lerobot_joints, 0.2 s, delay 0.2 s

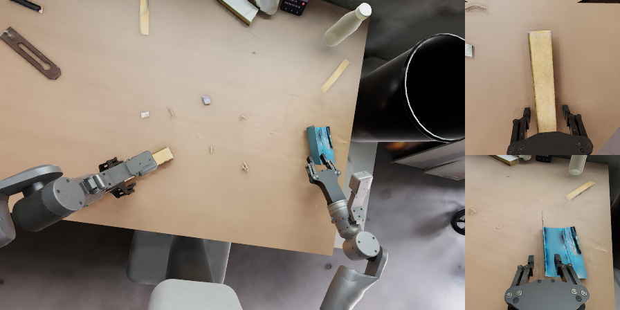R joints -26 9 22 -103 -3 16 41, 390 -302 38, 81 31 -50, 36 -93 0, 36. L joints -24 75 64 -129 -62 55 8, 247 217 24, 17 -20 -96, -78 -62 0, 57. Camera 308 80 699, 7 -19 -98, 19 -96 20
{"right_j1.pos": -26.1, "right_j2.pos": 8.9, "right_j3.pos": 22.4, "right_j4.pos": -103.4, "right_j5.pos": -2.6, "right_j6.pos": 15.7, "right_j7.pos": 41.3, "right_grip.pos": 50, "left_j1.pos": -23.6, "left_j2.pos": 75.3, "left_j3.pos": 63.8, "left_j4.pos": -128.7, "left_j5.pos": -61.6, "left_j6.pos": 54.9, "left_j7.pos": 8.0, "left_grip.pos": 78}

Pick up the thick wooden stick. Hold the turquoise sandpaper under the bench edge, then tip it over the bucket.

{"right_j1.pos": -26.1, "right_j2.pos": 8.6, "right_j3.pos": 22.3, "right_j4.pos": -103.5, "right_j5.pos": -2.7, "right_j6.pos": 15.9, "right_j7.pos": 40.9, "right_grip.pos": 0, "left_j1.pos": -23.6, "left_j2.pos": 75.4, "left_j3.pos": 63.9, "left_j4.pos": -128.5, "left_j5.pos": -61.4, "left_j6.pos": 54.7, "left_j7.pos": 7.8, "left_grip.pos": 23}
